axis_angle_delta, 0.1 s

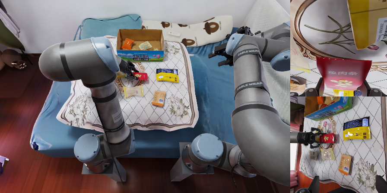R 388 -331 329, 23 65 -72, 1 -75 -67, 88. L 528 64 52, -1 -69 -73, 100 1 -2, 60. Camera -192 -9 931, 53 2 -85, 0 -100 -2

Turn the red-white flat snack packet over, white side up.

right position: 0.0 0.0 0.0; gripper: 8.7
left position: 0.3 -0.3 1.2; rotation: 0.48 -0.66 -0.57 9.5; gripper: 6.0
